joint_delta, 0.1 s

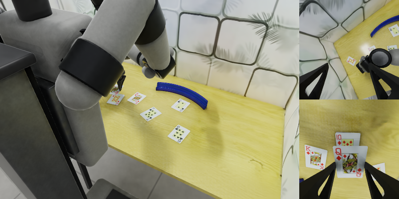R joints -36 -6 -62 -70 -62 -42 -79, 370 160 64, 0 1 -100, -21 98 1, 60. L joints -133 46 -118 -108 114 32 12, 407 154 402, 60 0 -80, -48 -80 -35, 89. Camera -262 -383 644, 68 37 -63, 48 -88 0

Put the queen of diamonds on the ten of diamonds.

R492498488514506512510493 L501499499496502497505500
